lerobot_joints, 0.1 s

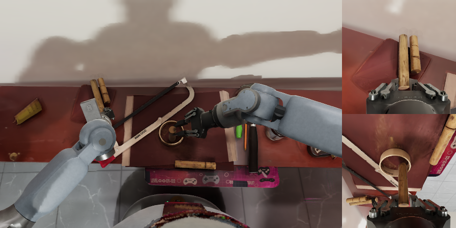R joints 12 37 -69 110 -137 18 35, 343 17 131, -7 70 -71, -99 -11 -2, 22. L joints 59 -47 0 -114 -86 22 -71, 441 287 18, 54 22 -82, 38 -92 0, 23. Camera 109 20 993, 32 1 -95, 4 -100 0
{"right_j1.pos": 11.5, "right_j2.pos": 37.3, "right_j3.pos": -68.9, "right_j4.pos": 109.8, "right_j5.pos": -137.2, "right_j6.pos": 18.4, "right_j7.pos": 35.3, "right_grip.pos": 22, "left_j1.pos": 59.2, "left_j2.pos": -47.2, "left_j3.pos": 0.4, "left_j4.pos": -113.8, "left_j5.pos": -86.0, "left_j6.pos": 22.4, "left_j7.pos": -70.7, "left_grip.pos": 23}

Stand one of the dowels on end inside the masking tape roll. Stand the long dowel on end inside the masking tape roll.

{"right_j1.pos": 10.8, "right_j2.pos": 37.6, "right_j3.pos": -69.4, "right_j4.pos": 109.2, "right_j5.pos": -137.7, "right_j6.pos": 17.7, "right_j7.pos": 34.9, "right_grip.pos": 0, "left_j1.pos": 59.2, "left_j2.pos": -47.2, "left_j3.pos": 0.4, "left_j4.pos": -113.8, "left_j5.pos": -86.0, "left_j6.pos": 22.4, "left_j7.pos": -70.7, "left_grip.pos": 0}
